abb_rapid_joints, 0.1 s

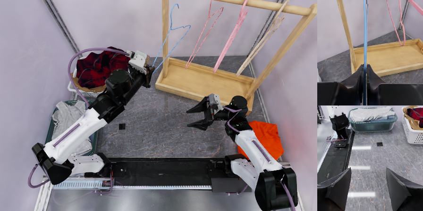R joints 9 54 27 25 -80 -2, 181 -105 238, 0 100 0, 100 0 0, 59. L joints -44 70 73 -4 -13 2, 324 53 404, 86 -51 -3, -51 -86 -3, 3. Camera -162 1 967, 49 4 -87, 1 -100 -4
T_ROB_R: MoveAbsJ [8.7,54.2,26.6,25.4,-80.4,-1.9], vmax, fine, tool0;
T_ROB_R: g_MoveTo 59.3;
T_ROB_L: MoveAbsJ [-43.8,69.8,73.0,-4.5,-12.7,1.9], vmax, fine, tool0;
T_ROB_L: g_MoveTo 3.4;

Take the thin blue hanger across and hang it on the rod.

T_ROB_R: g_MoveTo 59.6;
T_ROB_L: MoveAbsJ [-43.1,76.1,86.2,-10.3,-12.7,2.0], vmax, fine, tool0;
T_ROB_L: g_MoveTo 0.0;
